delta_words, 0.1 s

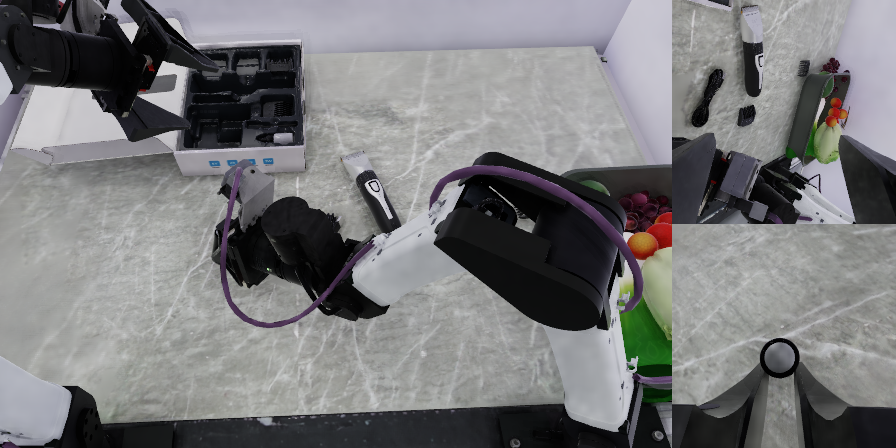R -165 648 384, -82 31 49, 56 19 81, 18. L -180 445 487, 61 59 53, 56 -80 24, 85. Camera 701, 0 83 55, 100 0 0

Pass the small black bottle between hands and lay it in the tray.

R right 21 up 82 away 50 tipnear 2 cw 1 tipleft 11 close 18 L right 5 down 2 away 1 tipaway 1 tipleft 1
